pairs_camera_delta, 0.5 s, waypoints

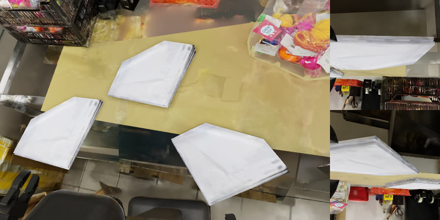R 202 337 704, -8 -80 59, -18 -57 -80, 48. L -500 242 847, 23 -81 53, -8 -56 -82, 47. Camera 852, -15 -32 -93

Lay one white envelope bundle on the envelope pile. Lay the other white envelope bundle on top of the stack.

R: position x=-7 y=-12 z=+59 rotation rx=+15.5 ry=-2.9 rz=-1.9 grip=-1 | L: position x=+7 y=-22 z=+60 rotation rx=+14.9 ry=+3.4 rz=-1.5
